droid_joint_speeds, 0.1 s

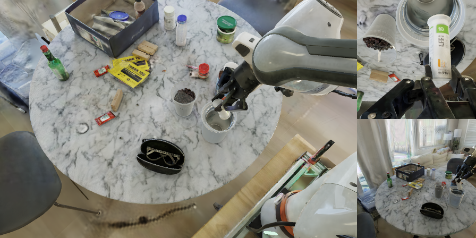R joints 2 -36 -23 -164 22 135 -93, 360 -32 232, 24 42 -88, -86 51 1, 29. Camera 163 288 844, 34 -29 -89, -65 -76 0

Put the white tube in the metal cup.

[0.24, 0.34, -0.23, -0.06, 0.26, 0.37, -0.34, 1.00]
